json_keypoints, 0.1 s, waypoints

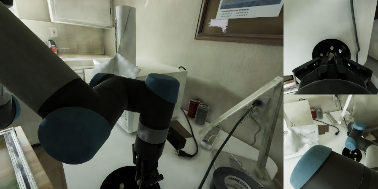R 437 -296 95, -10 2 -99, -17 -99 0, 20. Camera 251 -500 471, 58 72 -38, 80 -60 7
{"arm": {"points": [449.9, -298.2, 214.1, 440.8, -275.9, 94.8, 434.0, -315.5, 94.7]}}

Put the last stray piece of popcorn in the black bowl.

{"arm": {"points": [405.2, -289.2, 206.7, 408.4, -269.7, 86.6, 401.7, -309.2, 86.7]}}
